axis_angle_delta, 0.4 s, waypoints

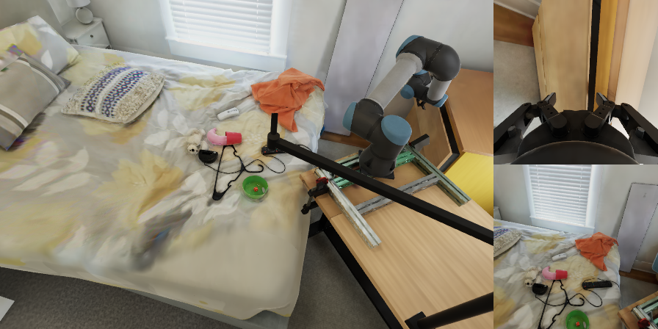R 676 -456 -4, -2 -64 -77, -6 -77 64, 85. Camera -867 418 1056, 62 13 -77, 20 -98 0

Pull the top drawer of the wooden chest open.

position: 0.1 -0.2 -2.1; rotation: -0.57 -0.76 0.30 0.1
